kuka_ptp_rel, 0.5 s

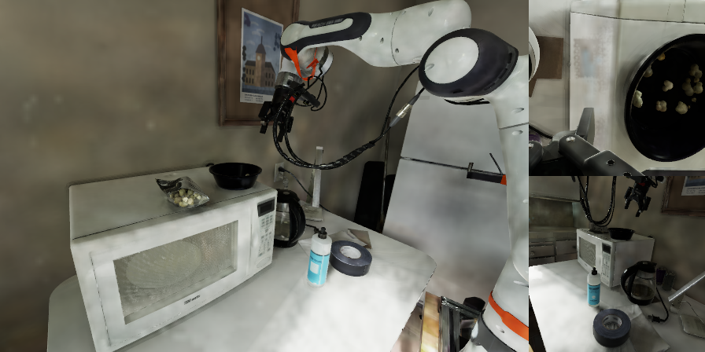R joints -17 21 3 -70 20 89 -8, 657 -72 469, 4 37 -93, 11 92 37, 89. Camera 190 538 573, 59 -75 -30, -77 -64 5

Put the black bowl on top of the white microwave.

PTP_REL {A1 0.07, A2 0.12, A3 -0.07, A4 0.18, A5 0.03, A6 -0.04, A7 0.00}
